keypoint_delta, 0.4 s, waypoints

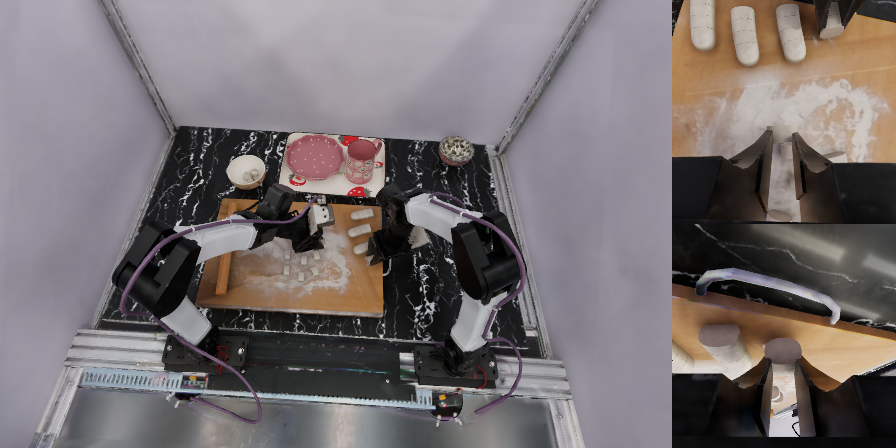R 125 894 417, -13 99 -8, 31 -3 -95, 18. L -21 852 446, 81 58 14, 17 0 -99, 18. Camera 934, 2 86 51, 100 -2 0

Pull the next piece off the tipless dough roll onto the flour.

R487503496506500488494502522 L483517555496498475510498441
